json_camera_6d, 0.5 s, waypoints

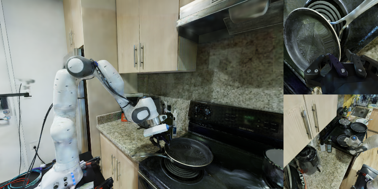R 146 341 732, 37 93 3, -90 34 28, 46. Camera 541, -1 -99 -15
{"arm": {"position": [0.146, 0.341, 0.732], "rotation": [-0.249, 0.134, -0.959, -0.897, 0.343, 0.281], "gripper": 0.046}}

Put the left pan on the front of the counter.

{"arm": {"position": [0.151, 0.339, 0.733], "rotation": [-0.258, 0.140, -0.956, -0.895, 0.337, 0.291], "gripper": 0.046}}
